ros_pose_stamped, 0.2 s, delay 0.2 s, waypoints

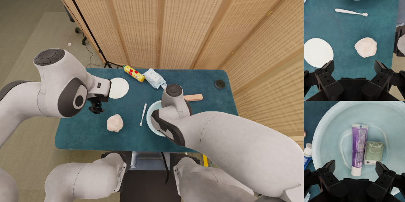R 355 -94 109, -1 -1 -100, -90 43 0, 85. L 333 253 313, 1 1 -100, -100 0 -1, 85. Camera 142 -12 846, 37 3 -93, 5 -100 -1
right_pose: {position: {x: 0.3554, y: -0.0938, z: 0.1089}, orientation: {x: 0.533, y: -0.846, z: 0.003, w: 0.005}}
right_gripper: {position: 0.0846}
left_pose: {position: {x: 0.3329, y: 0.2528, z: 0.3128}, orientation: {x: -0.709, y: 0.705, z: 0.000, w: 0.007}}
left_gripper: {position: 0.0849}

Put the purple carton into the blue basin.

right_pose: {position: {x: 0.3450, y: -0.1624, z: 0.1324}, orientation: {x: 0.618, y: -0.786, z: -0.007, w: 0.003}}
right_gripper: {position: 0.0849}
